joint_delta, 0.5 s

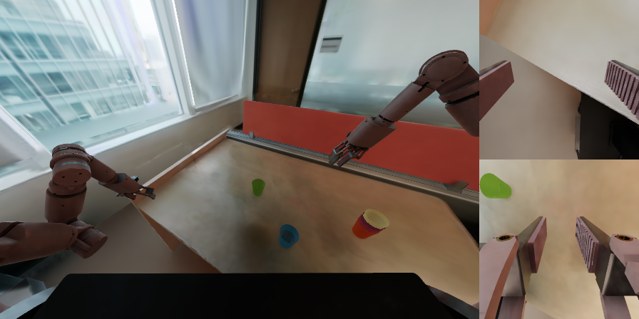R joints -4 28 46 -91 94 111 48, 476 -388 339, 21 16 -96, -3 -98 -17, 29. L joints -112 -74 101 -141 -31 136 -51, 439 436 161, 29 -2 -96, 1 -100 2, 81. Torso joints 54. Base. Camera 56 2 675, 79 0 -61, 0 -100 0

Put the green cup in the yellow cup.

R464724436691363365495501 B500500499
